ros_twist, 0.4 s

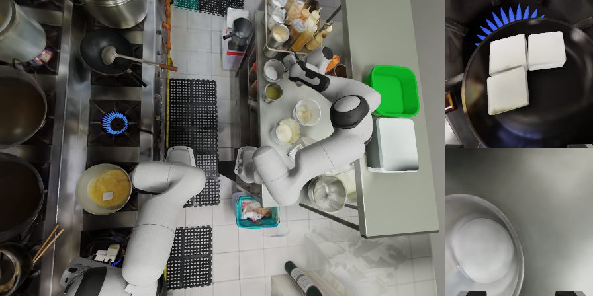R 619 -473 137, 17 14 -98, -75 -62 -21, 40. L -427 589 107, 13 0 -99, 39 92 5, 63. Camera 54 105 1045, 9 -15 -98, -1 -99 15

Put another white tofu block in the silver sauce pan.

right_twist: {linear: {x: 0.000, y: 0.000, z: 0.000}, angular: {x: 0.00, y: 0.00, z: 0.00}}
right_gripper: {position: 0.040}
left_twist: {linear: {x: -0.021, y: -0.004, z: -0.057}, angular: {x: 0.00, y: -0.13, z: 0.13}}
left_gripper: {position: 0.064}
